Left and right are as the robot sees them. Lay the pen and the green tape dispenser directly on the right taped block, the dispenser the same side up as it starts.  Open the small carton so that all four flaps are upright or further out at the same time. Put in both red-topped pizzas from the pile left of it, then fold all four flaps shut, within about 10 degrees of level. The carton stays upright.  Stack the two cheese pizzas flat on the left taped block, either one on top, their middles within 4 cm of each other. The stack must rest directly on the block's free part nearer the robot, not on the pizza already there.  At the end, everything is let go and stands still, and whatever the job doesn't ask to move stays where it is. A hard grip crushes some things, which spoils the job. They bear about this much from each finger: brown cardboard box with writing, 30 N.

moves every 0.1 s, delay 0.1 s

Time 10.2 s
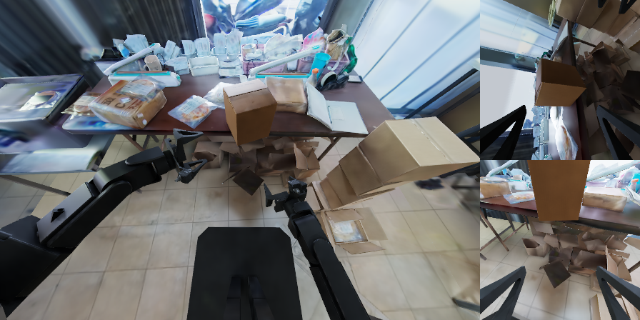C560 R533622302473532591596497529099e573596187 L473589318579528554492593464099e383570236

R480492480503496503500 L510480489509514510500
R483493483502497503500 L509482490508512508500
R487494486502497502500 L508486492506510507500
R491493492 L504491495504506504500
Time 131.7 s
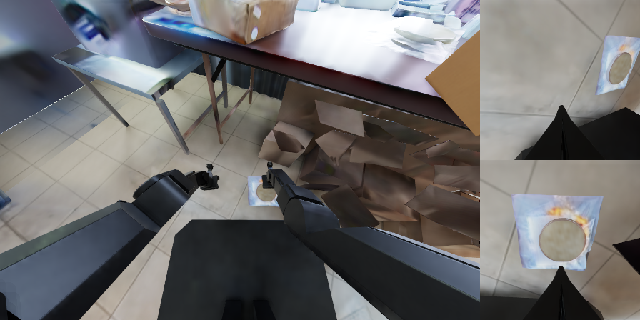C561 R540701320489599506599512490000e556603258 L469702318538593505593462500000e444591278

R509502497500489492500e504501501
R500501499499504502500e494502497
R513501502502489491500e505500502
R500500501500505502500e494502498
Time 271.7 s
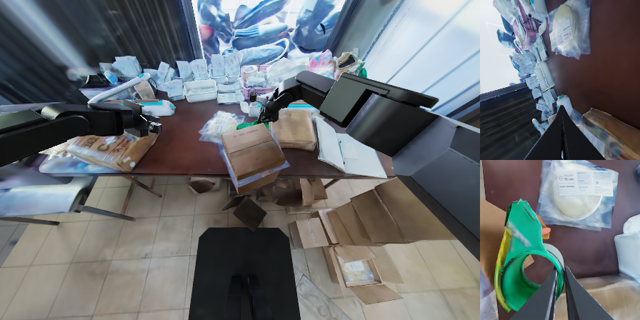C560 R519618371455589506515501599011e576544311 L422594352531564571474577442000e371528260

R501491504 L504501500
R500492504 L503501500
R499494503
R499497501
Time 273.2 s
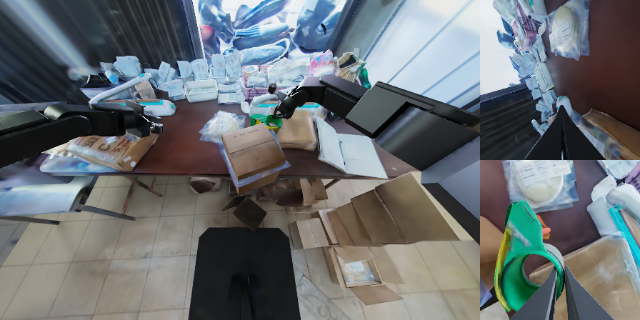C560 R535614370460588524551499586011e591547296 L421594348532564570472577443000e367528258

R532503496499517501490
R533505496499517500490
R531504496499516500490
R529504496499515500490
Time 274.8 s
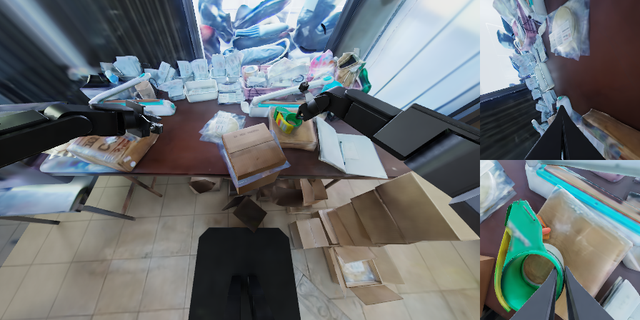C560 R562617371475587542587500550010e606553283 L421594348532564570472577443000e367528258

R502514496498500498490
R500512496
R499511496
R499511496
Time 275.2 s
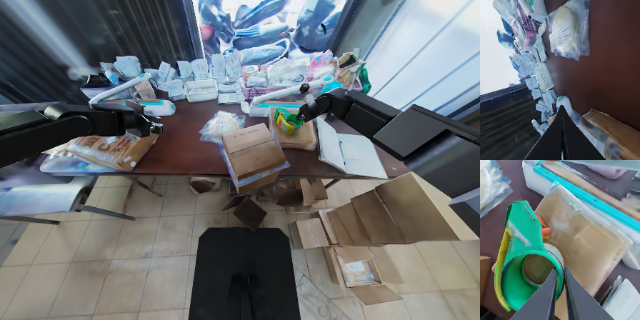C560 R563617371476587542587500550010e606553283 L421594348532564570472577443000e367528258

R498511496
R499508496
R500505497
R500503498
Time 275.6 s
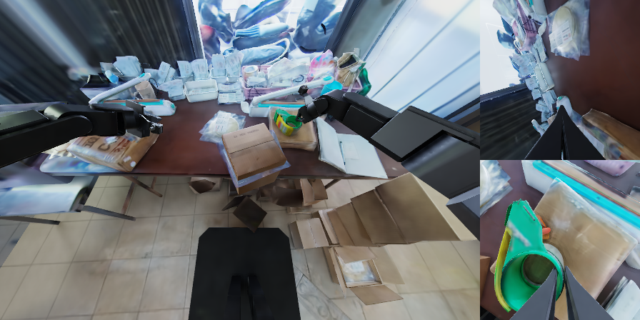C560 R562619371476588542587500550010e605554283 L421594348532564570472577443000e367528258

R500503498
R500503498
R500503498
R500503498
R500503498
R500502498
R500502498499500500526
R500502498499500500526
R500501499499500500522
R501494504501500500505
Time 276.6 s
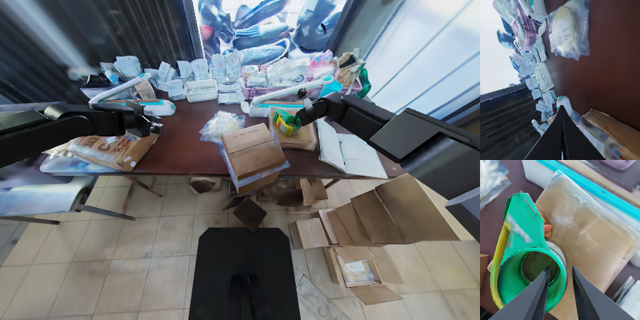C560 R562622369477589540587500550035e605555283 L421594348532564570472577443000e367528258

R501492505
R501492504
R501494504
R501494503
R501494503
R502480501
R502467499
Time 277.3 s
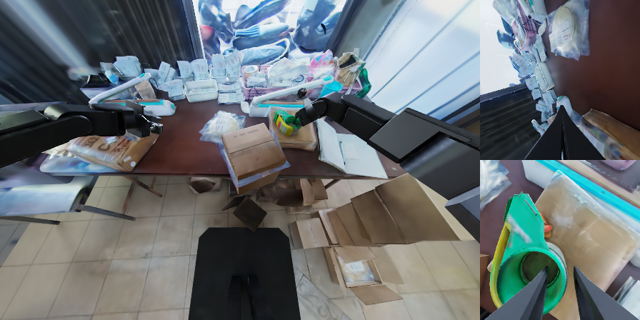C560 R563621369478590539587499550035e606553282 L421594348532564570472577443000e367528258

R505457498
R509456497502500503500
R521475492500506503500
R529491489499511503500
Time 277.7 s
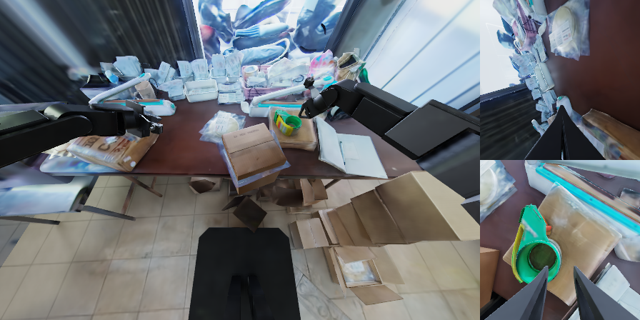C560 R566609368478589540588500548035e610550280 L421594348532564570472577443000e367528258

R532504485497511504500
R532515482495510504500
R532518482495510503500
R533515484496511503500
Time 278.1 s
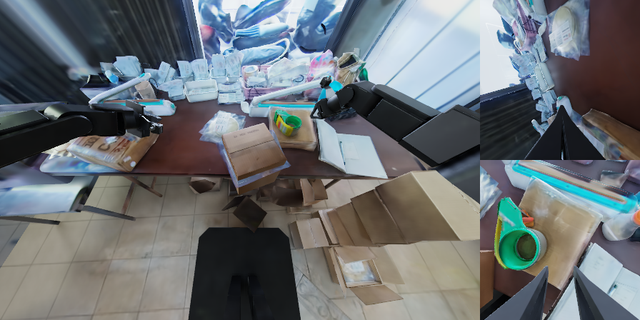C560 R579610364481590540594506533035e616550274 L421594348532564570472577443000e367528258

R535515483496511503500
R537517482496511503500
R537519481496512503500
R537521480495511502500
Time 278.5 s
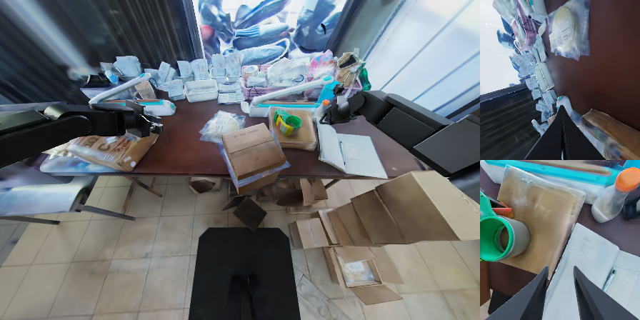C560 R591615359482590539598511519035e620551268 L421594348532564570472577443000e367528258

R535521478495510502500
R534521479496510502500
R534522477496510502500
R534522476496511502500
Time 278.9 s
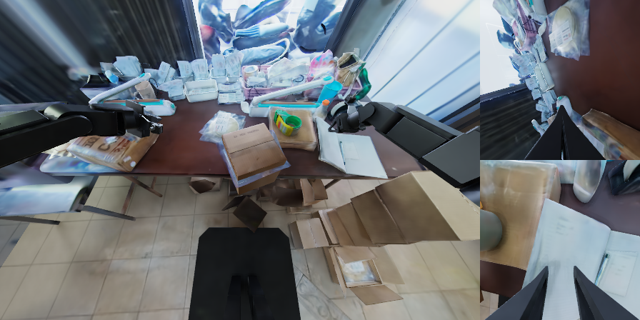C560 R601622353484592537599514506035e623552263 L421594348532564570472577443000e367528258

R533522476496510502500
R533522476496510502500
R532520478496510502500
R528517480497508501500
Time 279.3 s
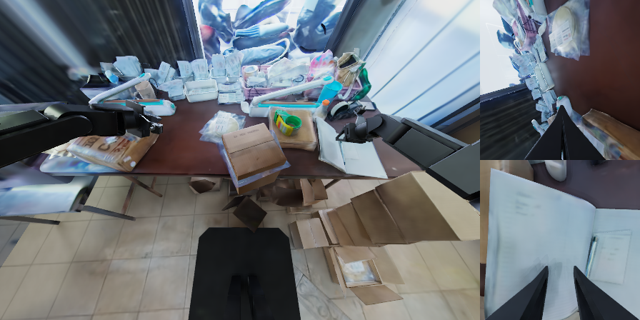C560 R612630345486593535598517493035e625553258 L421594348532564570472577443000e367528258

R524513483498507501500
R515508487498504501500
R514508489498504501500
R513507490498504501500
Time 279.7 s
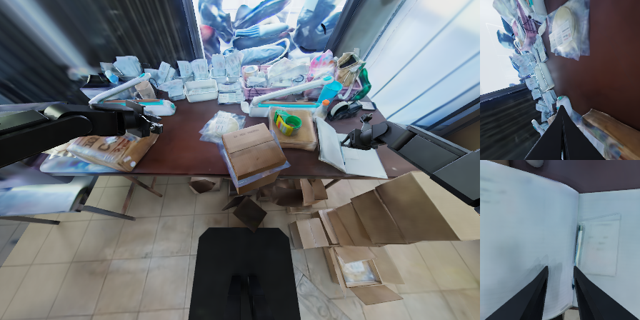C560 R617633342487593535598518488035e626553256 L421594348532564570472577443000e367528258

R514509488498504501500
R512508488498504501500
R512507489498504500500
R512505490499503500500
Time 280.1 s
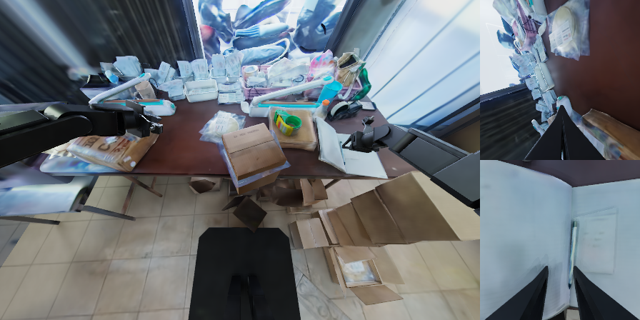C560 R619635340487593534597519485035e626554255 L421594348532564570472577443000e367528258

R512505490499503501500
R513506489498504501500
R511505491499503500500
R508503493
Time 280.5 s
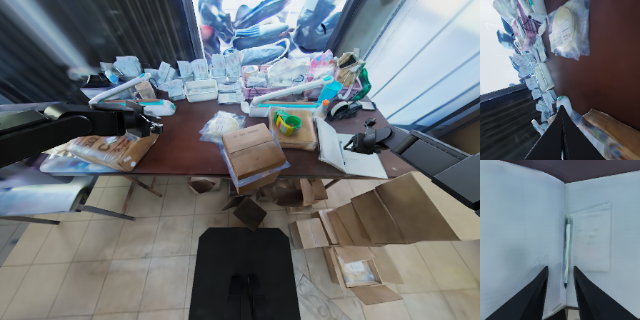C560 R621636339488593533597519483035e626554255 L421594348532564570472577443000e367528258

R506502493
R506501493
R506501493
R506501493
R503501496
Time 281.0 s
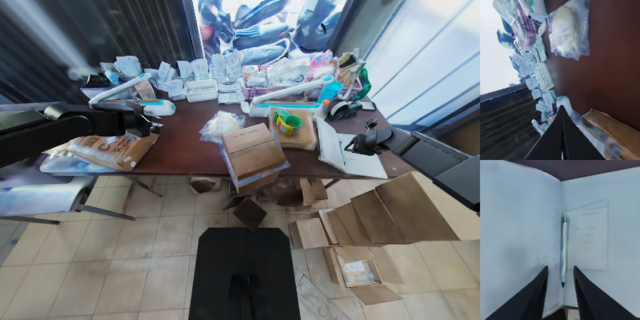C560 R623637338488594533596519481035e626554254 L421594348532564570472577443000e367528258

hold
hold
hold
R498509502500500500484
R498515505500501500484
